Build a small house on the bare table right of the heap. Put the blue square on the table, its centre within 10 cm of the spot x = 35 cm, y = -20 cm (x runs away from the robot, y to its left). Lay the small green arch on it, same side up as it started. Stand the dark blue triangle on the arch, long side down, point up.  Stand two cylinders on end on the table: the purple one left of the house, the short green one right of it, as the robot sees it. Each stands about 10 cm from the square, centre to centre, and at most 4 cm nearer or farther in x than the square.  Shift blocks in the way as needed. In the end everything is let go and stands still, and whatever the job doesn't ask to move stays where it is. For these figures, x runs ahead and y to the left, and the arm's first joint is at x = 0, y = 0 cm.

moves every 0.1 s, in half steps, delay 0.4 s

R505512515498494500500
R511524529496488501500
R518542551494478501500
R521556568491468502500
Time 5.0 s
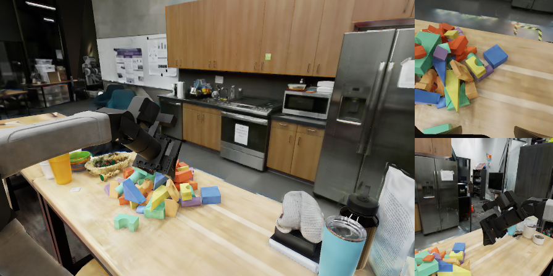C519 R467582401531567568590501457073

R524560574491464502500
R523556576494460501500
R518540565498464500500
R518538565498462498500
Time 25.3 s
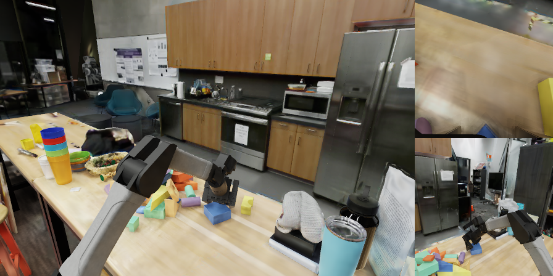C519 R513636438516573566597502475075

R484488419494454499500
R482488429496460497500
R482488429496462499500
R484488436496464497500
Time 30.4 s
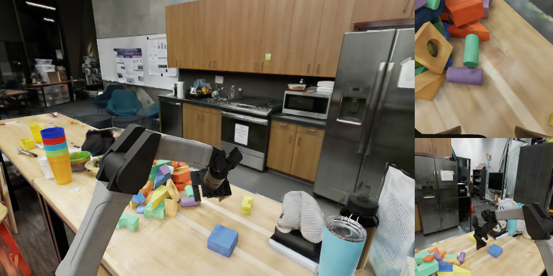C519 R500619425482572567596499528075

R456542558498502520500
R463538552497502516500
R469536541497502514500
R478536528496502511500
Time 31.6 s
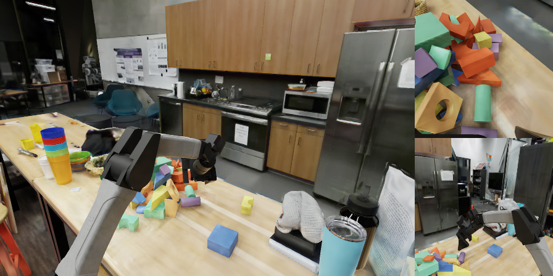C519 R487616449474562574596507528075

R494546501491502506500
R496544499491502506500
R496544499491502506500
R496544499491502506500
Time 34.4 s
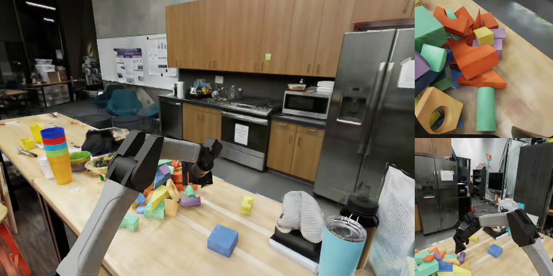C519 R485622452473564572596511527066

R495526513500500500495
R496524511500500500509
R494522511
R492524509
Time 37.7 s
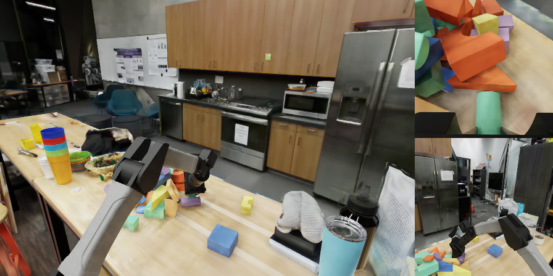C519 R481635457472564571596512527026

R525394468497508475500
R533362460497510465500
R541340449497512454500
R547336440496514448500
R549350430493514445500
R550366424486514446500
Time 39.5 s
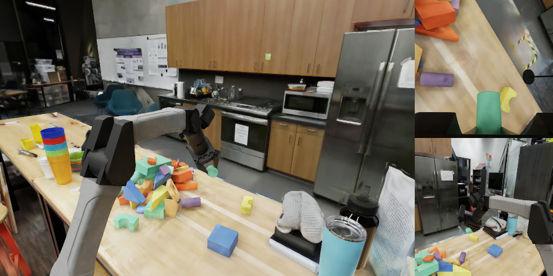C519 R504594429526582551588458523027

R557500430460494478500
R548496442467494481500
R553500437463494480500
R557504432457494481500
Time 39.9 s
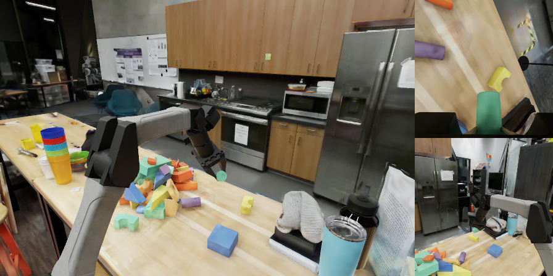C519 R511594420533586538584455531027

R546504444464494485500
R545512440460494488500
R546518436455494489500
R541536429448494494500
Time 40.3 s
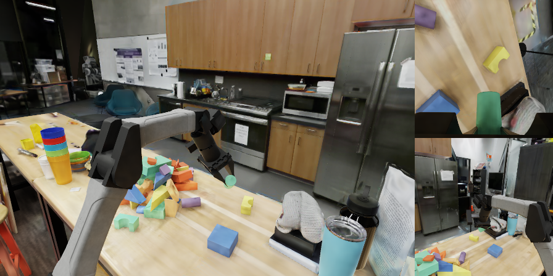C519 R519595412540588526579452540027

R538550424443494499500
R532562423440494504500
R525568426439494508500
R523568427439494510500
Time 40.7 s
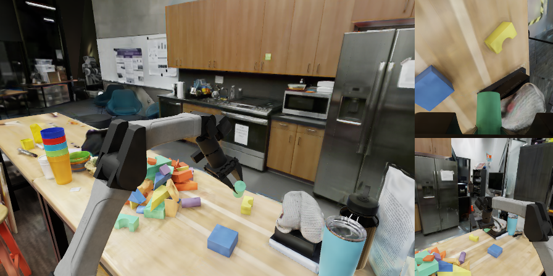C519 R525597404546588511575455549027

R521566427438494512500
R520562431443494511500
R519554438451494509500
R513534454464494505500
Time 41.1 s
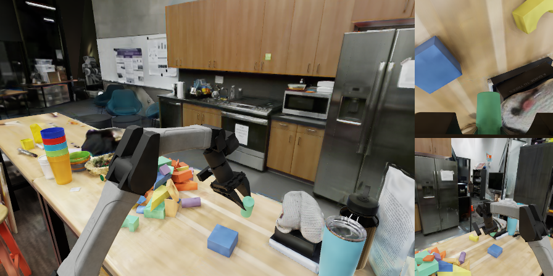C519 R531607395545589489574470560027

R511528466473494505500
R511526478479496502500
R510528482481496502500
R507526483485498503500
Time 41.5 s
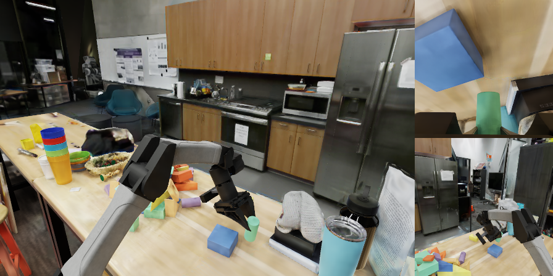C519 R533618386540586467574490566027

R509524487489498502500
R510520490492498500500
R510518492494498499500
R509520494
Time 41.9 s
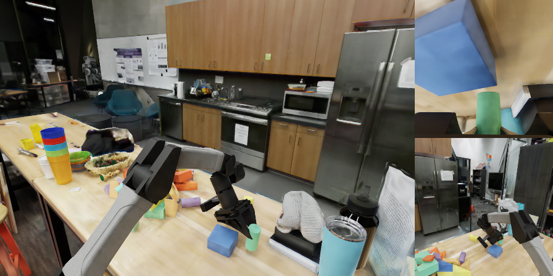C519 R533623383540583460573498568027

R507518495
R509516496
R509516496
R507514495
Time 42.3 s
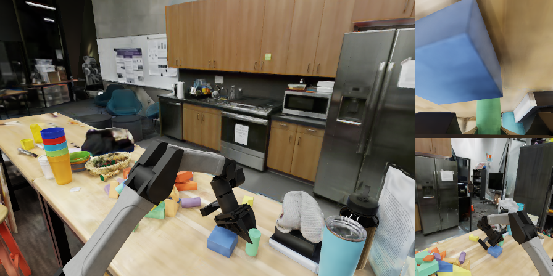C519 R534625382539582458573500568027

R507510495
R507508495
R507508495
R507508495
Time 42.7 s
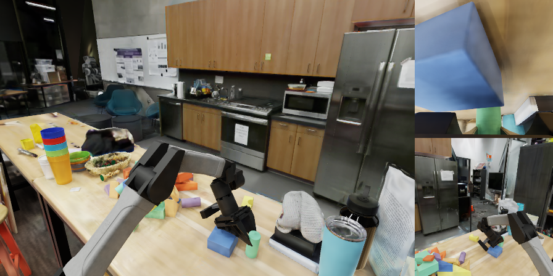C519 R534627382540582458573499568027

R507508495
R505508495
R505508497
R505508497
R503508496
R503508496
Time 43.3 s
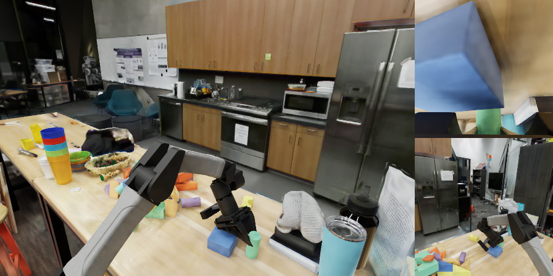C519 R534627382540581458573500569027

R502508498
R500504498500502502540
R500502500500500500540
R498490502502500500531
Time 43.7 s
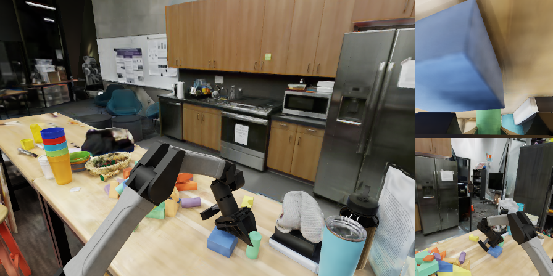C519 R534627382540581457572500569027

R496466509504498499510
R491444514505498497500
R487428516507498497500
R467408520511494498500
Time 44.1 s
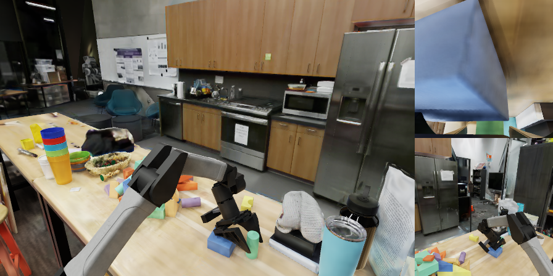C519 R535630380539581456573502568064

R451396523516490499500
R426392524524484503500
R407398528530478504500
R411416529529478506500
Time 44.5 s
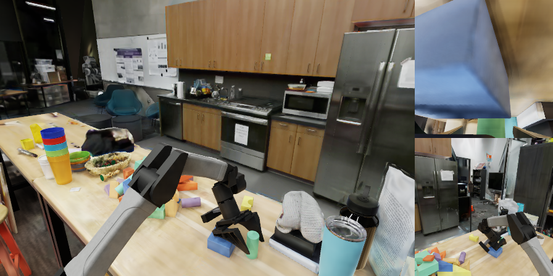C519 R535629380538581455573504568069

R412436533531478506500
R413450537533480507500
R403456534533478511500
R428458532527484506500
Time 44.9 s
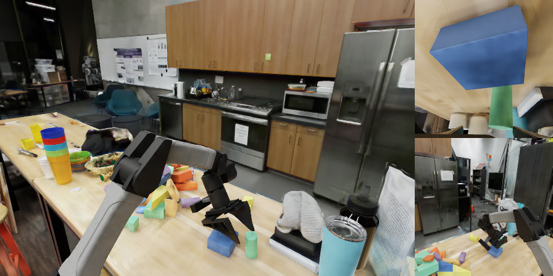C519 R525618380539584462569501573069

R428458532527484508500
R422464531525484509500
R401468527523482515500
R420466525520486512500
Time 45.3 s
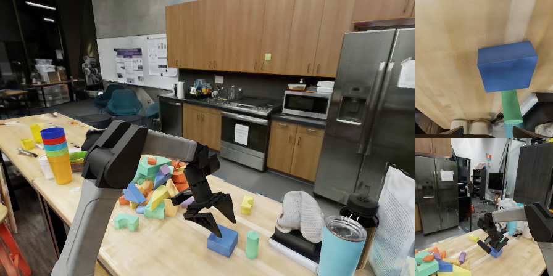C519 R512615382537589473562498579069

R418468524520488514500
R412476519515492517500
R395482515512490523500
R412480511511492518500
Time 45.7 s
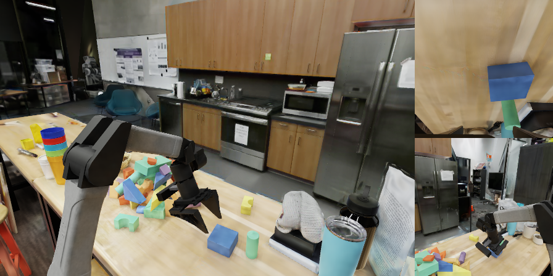C519 R502613385534592482555495583069

R408478510510494520500
R405480507510496520500
R393480507509494524500
R409480504508494520500
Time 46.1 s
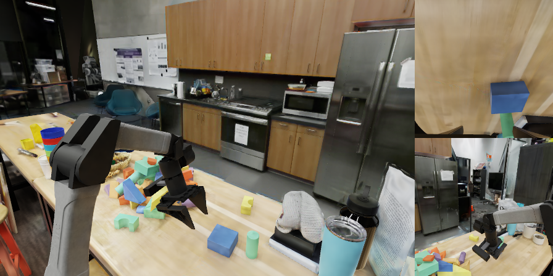C519 R492614389528595488550496586069

R407480504508494520500
R405480503508496522500
R393482505507494524500
R412478503506496520500
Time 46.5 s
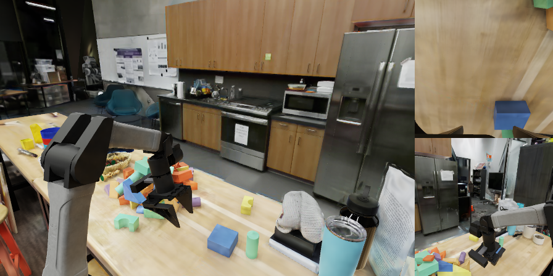C519 R480615392520597490546500589069

R410478500508496522500
R406480499508496522500
R393480503507494526500
R412478501506494520500
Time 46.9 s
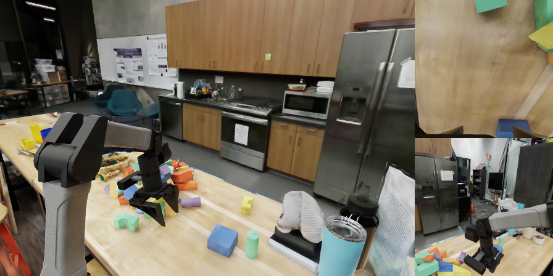C519 R469616394511599491542503591069

R414482509510494522500
R415488517511494525500
R416490522511494525500
R420498533513490525500
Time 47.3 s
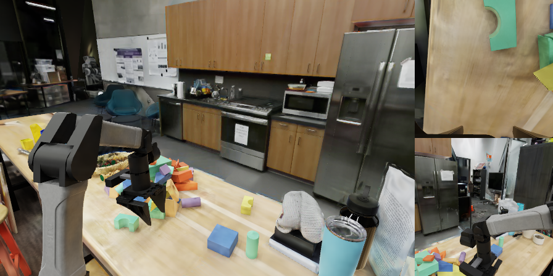C519 R457617396503600492537507593069

R433502537516492524500
R447504540514492519500
R456502538515492517500
R462494527512494513500
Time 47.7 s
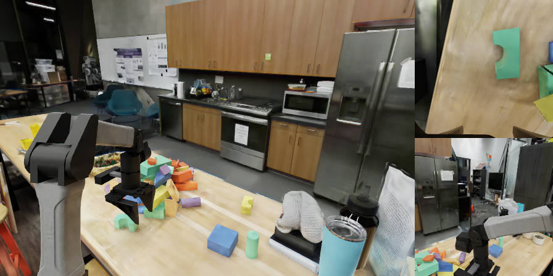C519 R447618398494600493532508594069

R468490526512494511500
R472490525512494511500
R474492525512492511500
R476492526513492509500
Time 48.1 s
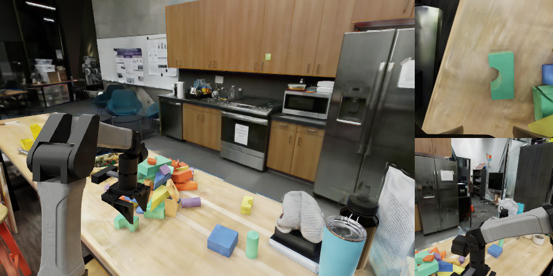C519 R442621403486599497530507595069

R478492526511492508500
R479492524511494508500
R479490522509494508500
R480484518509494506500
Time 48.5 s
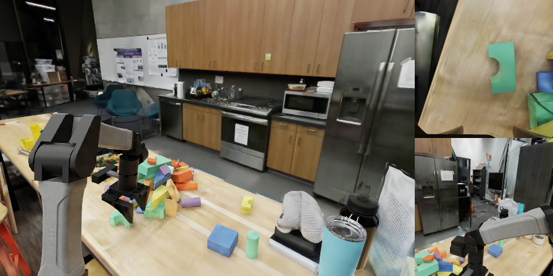C519 R441623405483599499528505596069

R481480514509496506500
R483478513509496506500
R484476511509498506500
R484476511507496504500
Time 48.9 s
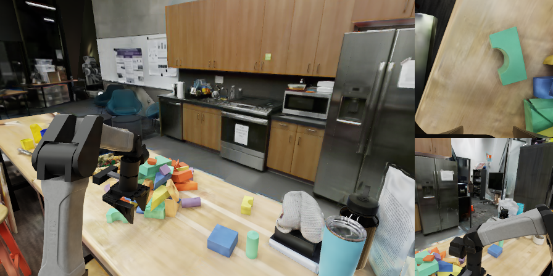C519 R440625407482598500526504596069

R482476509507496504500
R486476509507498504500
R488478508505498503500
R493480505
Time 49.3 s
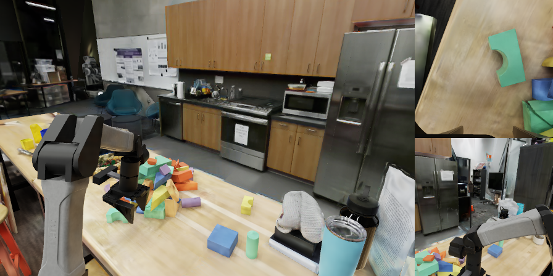C519 R440625408481598501525504597069

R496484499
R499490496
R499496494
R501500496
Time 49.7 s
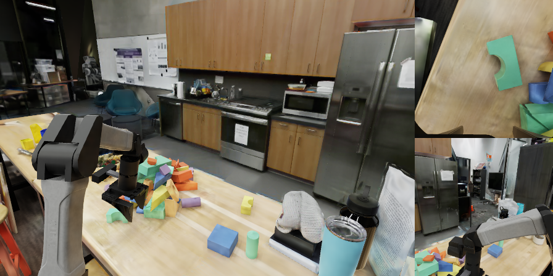C519 R438624409479598503524502597069

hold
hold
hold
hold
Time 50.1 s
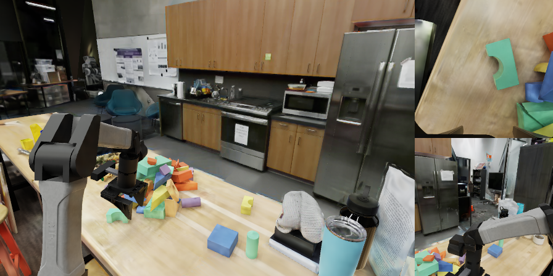C519 R438622409479598504524501597069

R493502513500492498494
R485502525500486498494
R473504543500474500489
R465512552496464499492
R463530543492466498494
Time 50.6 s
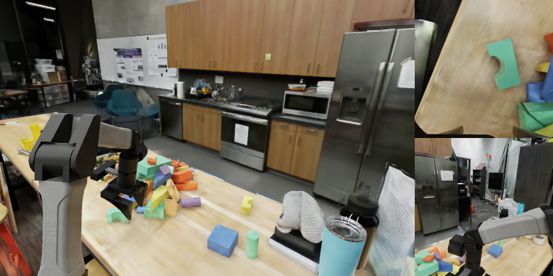C519 R438622409479598504524502597067

R461542531490468500506
R465554511490478500500
R471560502490488500500
R480554498494494501500
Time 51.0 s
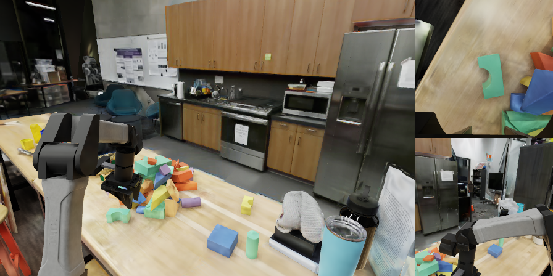C519 R433619417479598505512497599049

R486558497
R491560494494500499500
R493560496494502499500
R492556498
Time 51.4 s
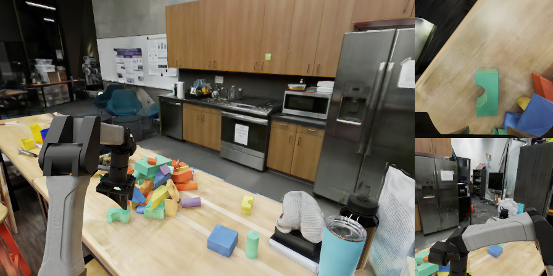C519 R427623420478598501500499600052

R495552497494502499500
R499550494494504499500
R500550492492504498500
R500552492492504498500
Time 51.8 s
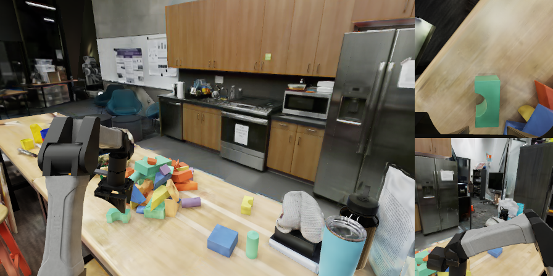C519 R425627420478598501498499600052

R500550492492502498500
R500546490492502498500
R502540488492502498500
R502536490492502498500
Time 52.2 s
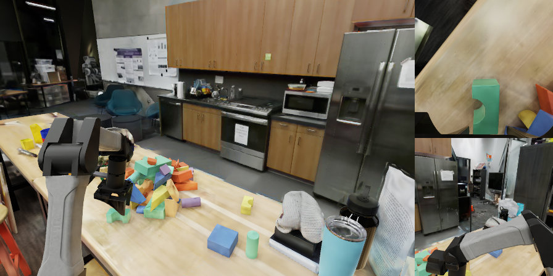C519 R424629421478598502498498600052

R502536488492504498500
R502536488492502498500
R502532488492502498500
R502520492
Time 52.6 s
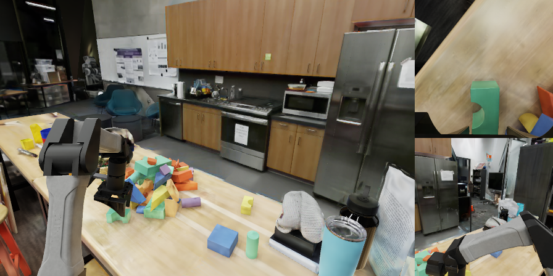C519 R424630421478598502498498600052

R502506500
R502498502
R502496502
hold
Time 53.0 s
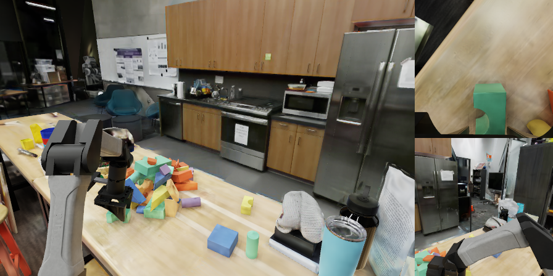C519 R424635420478598498499502600052

hold
hold
hold
R500496500500500500494
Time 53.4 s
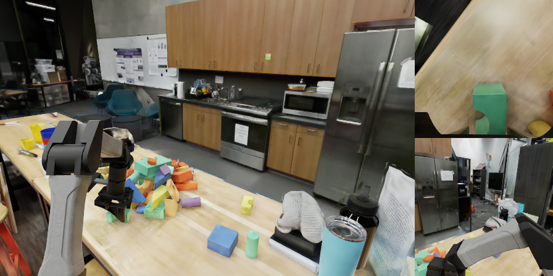C519 R424635420479598498499502600052

R500496500500500500494
R500496500500500500489
R500498500500500500489
R500496500500500500494
R500498500500500500489
R500498500500500502489
R500498500500500502489
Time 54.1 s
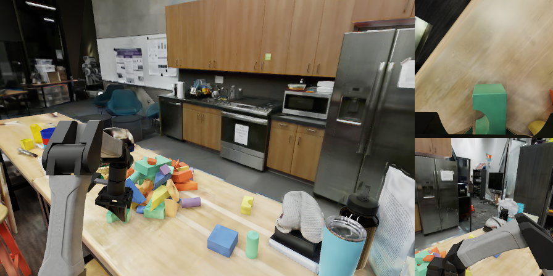C519 R424635420479598498499502600037

R500496500500500500489
R500498502502500500494
R500498502502500500494
R500488502502502500494
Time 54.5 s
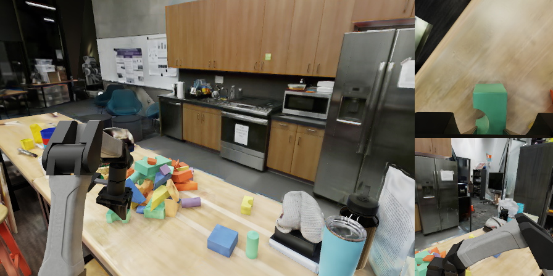C519 R424635420479598498499502600029

R502478500502502500504
R507468493502508500500
R515458487504514501500
R528452473506526501500
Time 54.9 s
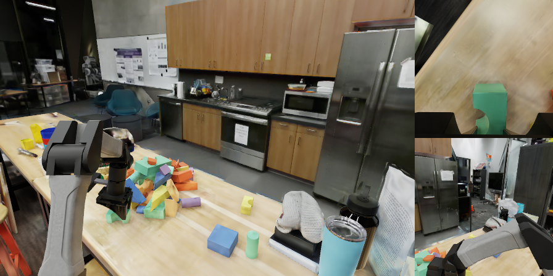C519 R424635419479598498499502600028

R539448461506534499500
R550460445504546501500
R555472438502552500500
R556478434502554498500
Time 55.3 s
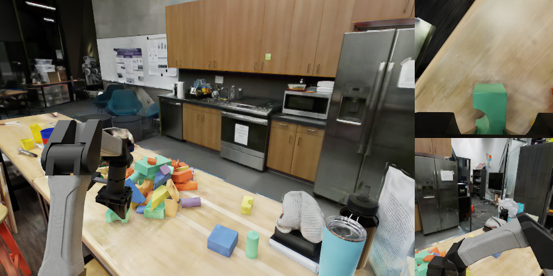C519 R425633418479598498502502600028

R557480438504554499500
R558476444507556497500
R559476449509556498500
R562480453507556495500
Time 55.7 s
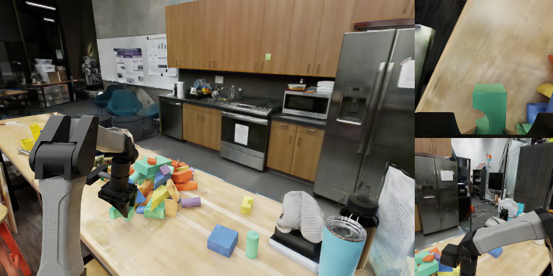C519 R432626410479598504523501597028

R564484454507556497500
R571488461505556497500
R574492466503556496500
R579492473503554496500
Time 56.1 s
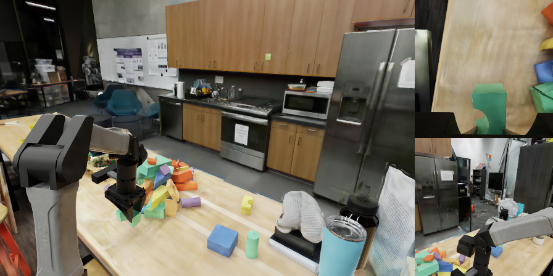C519 R441623401482598510549500587028

R579494475500554498500
R582492480502554498500
R583490484502554498500
R584490488502552498500
